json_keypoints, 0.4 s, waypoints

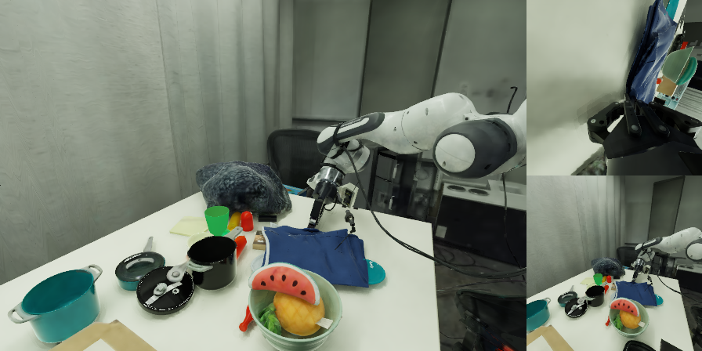R 631 -257 18, 3 77 -63, -20 62 76, 9. Camera 376 442 449, 50 -80 -32, -85 -53 -1
{"arm": {"points": [628.2, -349.4, 93.5, 634.1, -265.7, 6.6, 628.3, -247.4, 28.7]}}

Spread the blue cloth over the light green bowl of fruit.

{"arm": {"points": [625.4, -343.9, 132.7, 630.3, -257.3, 49.2, 626.3, -244.7, 64.4]}}
